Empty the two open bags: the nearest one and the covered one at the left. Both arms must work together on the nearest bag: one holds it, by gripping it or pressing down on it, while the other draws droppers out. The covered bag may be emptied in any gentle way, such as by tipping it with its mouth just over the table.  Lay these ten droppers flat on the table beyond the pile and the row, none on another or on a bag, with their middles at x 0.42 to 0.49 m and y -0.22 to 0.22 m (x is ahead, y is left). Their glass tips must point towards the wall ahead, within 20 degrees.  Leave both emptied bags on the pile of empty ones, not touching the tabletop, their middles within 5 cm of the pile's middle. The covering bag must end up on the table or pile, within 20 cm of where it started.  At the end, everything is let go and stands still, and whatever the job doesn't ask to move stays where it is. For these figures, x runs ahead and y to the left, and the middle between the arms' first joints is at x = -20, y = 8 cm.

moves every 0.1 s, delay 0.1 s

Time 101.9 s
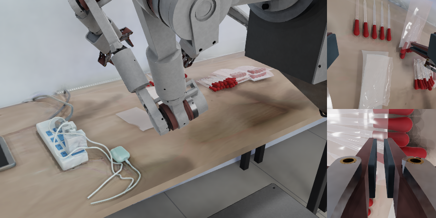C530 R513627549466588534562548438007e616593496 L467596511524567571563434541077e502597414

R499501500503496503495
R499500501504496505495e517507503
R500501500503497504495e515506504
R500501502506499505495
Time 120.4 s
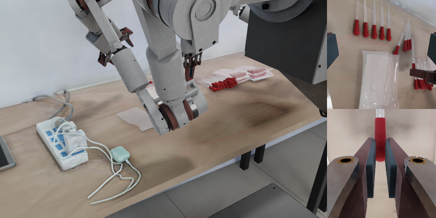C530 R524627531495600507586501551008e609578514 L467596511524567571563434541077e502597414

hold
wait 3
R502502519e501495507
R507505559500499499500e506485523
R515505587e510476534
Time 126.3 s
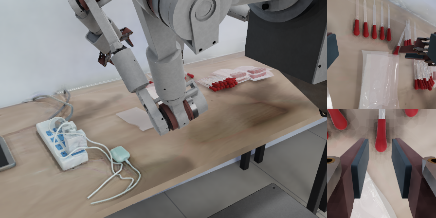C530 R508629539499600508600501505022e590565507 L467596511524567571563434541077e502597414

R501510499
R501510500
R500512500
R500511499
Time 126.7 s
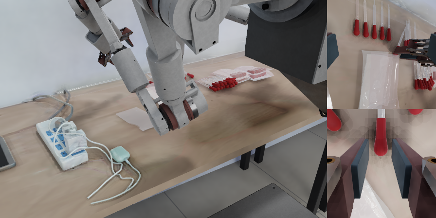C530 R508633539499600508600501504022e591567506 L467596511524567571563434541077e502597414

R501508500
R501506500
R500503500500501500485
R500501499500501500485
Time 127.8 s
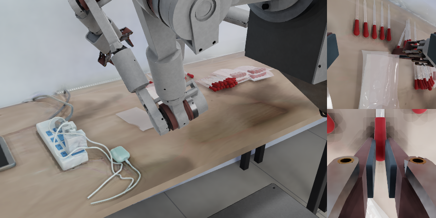C530 R509636539499600508600501504008e591568505 L467596511524567571563434541077e502597414

R498494507500485500500
R498497508500487500500
R498499506500490500500
R499499505500491500500
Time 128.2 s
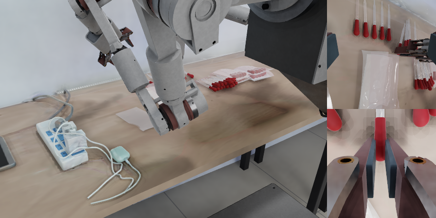C530 R508634540498600507598501521008e591566507 L467596511524567571563434541077e502597414

R499499504500493500500
R499500503500494500500
R500500503501494500500
R500500504501494500500
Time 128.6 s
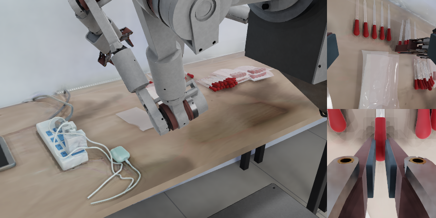C530 R508634542497600507595501532008e592566508 L467596511524567571563434541077e502597414

R499500503500495500500
R499500503500495500500
R499499502500495500500
hold
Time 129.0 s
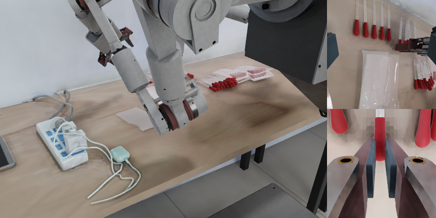C530 R508634543496600507592501540008e592565509 L467596511524567571563434541077e502597414

R500500502500498500500
R500501503500496500500
R500501503500495500500
R499501502500495500500
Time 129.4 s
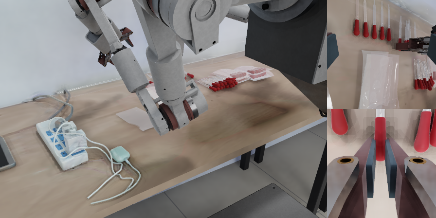C530 R507634544496600507590501544009e592565510 L467596511524567571563434541077e502597414

R499501502500496500500
R500500503500496500500
R500500503500496500500
R499500502500497500500
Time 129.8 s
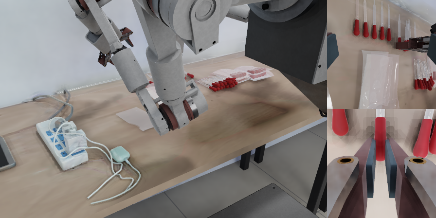C530 R507635544495600506587501550009e592565510 L467596511524567571563434541077e502597414

hold
hold
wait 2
R500503500
R500506500
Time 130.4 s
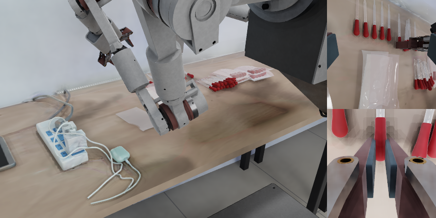C530 R507635545495600506585501552009e592564511 L467596511524567571563434541077e502597414

R501506500
R501505500
R500502500500500500511
R500500499500499500511
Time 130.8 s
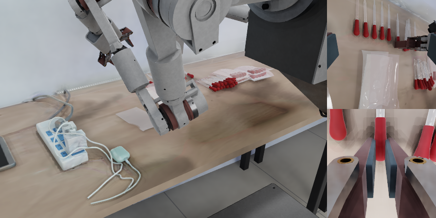C530 R507636546495600506585501552010e592564510 L467596511524567571563434541077e502597414

R500500500500499500508
hold
hold
hold
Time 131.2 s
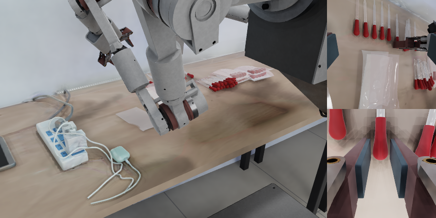C530 R507636545495600506585501553018e592565510 L467596511524567571563434541077e502597414

hold
R500494500
R500488500
R499488500
R499488501500500500516
R500487501500501500516
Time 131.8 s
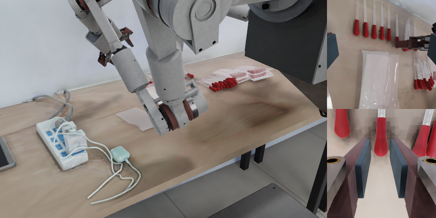C530 R507633545495600507585501553021e592564511 L467596511524567571563434541077e502597414

R500486500500501500510
R499490500
R499490501500500500540
R500487500500500500540
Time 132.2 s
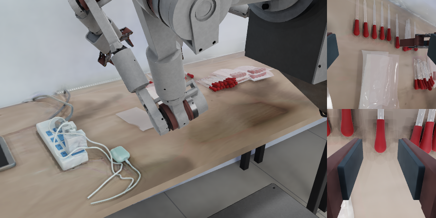C530 R507628546495600507585500553040e591562512 L467596511524567571563434541077e502597414

R500488500501500500532e498499497
R500494501501500500514e498501496
R499499499499500501505
hold
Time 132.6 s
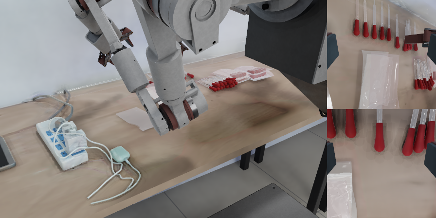C530 R507623546495600507585501552077e591561512 L467596511524567571563434541077e502597414

hold
hold
R500499499e501501500
R500498500497501504500e507507503
R502495502494502508500e515515505
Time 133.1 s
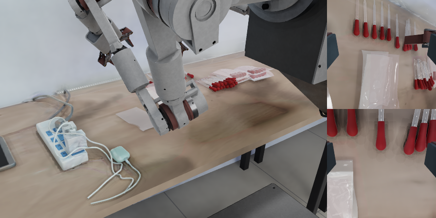C530 R506623546493600506585503552077e592562512 L467596511524567571563434541077e502597414

R507491505493503511500e523521507
R512487509492504514500e530527508
R520484517493506516500e537530508
R529481524494507517500e541532506
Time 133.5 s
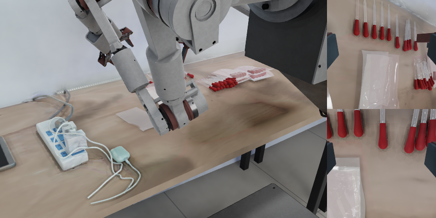C530 R509618549475597496585524547077e602571515 L467596511524567571563434541077e502597414

R540479529496508516500e545531504
R548477531499509515500e547530502
R553477531501508514500e547527500
R556478529503508512500e546524498
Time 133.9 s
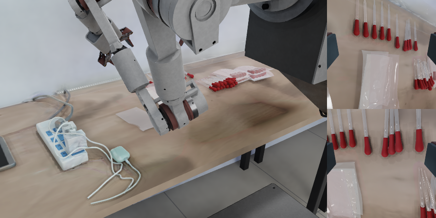C530 R527607560451587497581547536077e621584516 L467596511524567571563434541077e502597414

R554479525504507509500e542519497
R548482519504506507500e535514497
R537488512504505505500e527511496
R522494506503502502500e516506497
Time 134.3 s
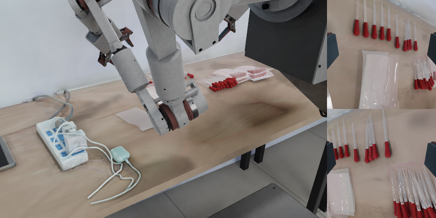C530 R548598570440579507577556531077e637591515 L467596511524567571563434541077e502597414

R508498502e506502500
R502499501
hold
hold
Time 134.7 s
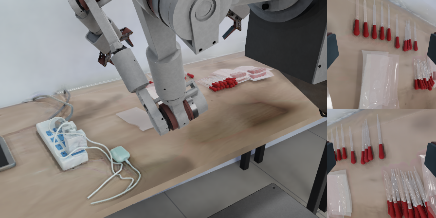C530 R552597571439579509577556531077e640593515 L467596511524567571563434541077e502597414

hold
hold
hold
hold
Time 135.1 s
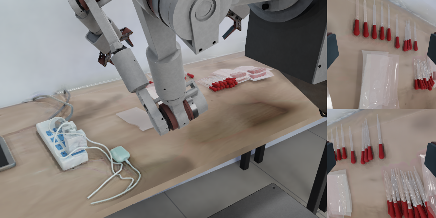C530 R552597571439579509577556531077e640593515 L467596511524567571563434541077e502597414

hold
hold
hold
hold
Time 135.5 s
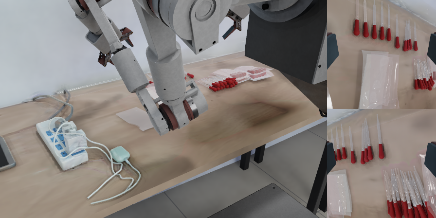C530 R552597571439579509577556531077e640593515 L467596511524567571563434541077e502597414

hold
hold
hold
hold
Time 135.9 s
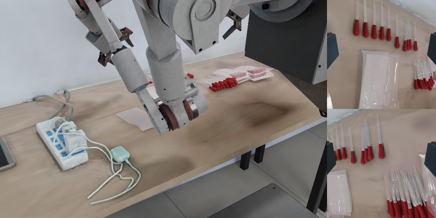C530 R552597571439579509577556531077e640593515 L467596511524567571563434541077e502597414

done
